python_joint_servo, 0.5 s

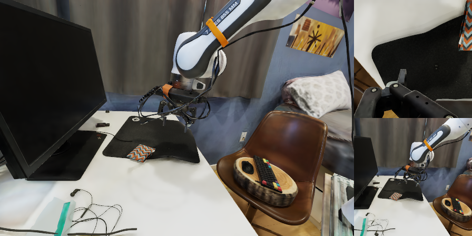R joints 34 26 -19 -113 15 140 69, 595 167 127, 1 3 -100, 89 45 2, 88. Camera 214 593 398, 62 -70 -36, -71 -69 12
arm.servo_j([0.592, 0.461, -0.339, -1.979, 0.261, 2.438, 1.201])
arm.gripper.move(0.088)

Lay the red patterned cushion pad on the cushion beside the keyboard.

arm.servo_j([0.597, 0.878, -0.258, -1.474, 0.267, 2.330, 1.333])
